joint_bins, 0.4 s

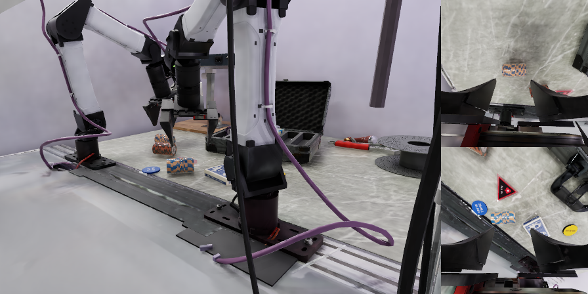R joints 69 90 64 -43 8 21, 128 -6 91, 26 29 -92, 72 -69 -1, 87. L joints -6 81 57 -47 -3 -9, 272 284 85, 32 2 -95, 6 -100 0, 87. Camera -373 -551 264, 73 64 -26, 66 -75 -1

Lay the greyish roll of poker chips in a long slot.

133 138 136 125 125 126 255 128 128 128 128 128 128 255
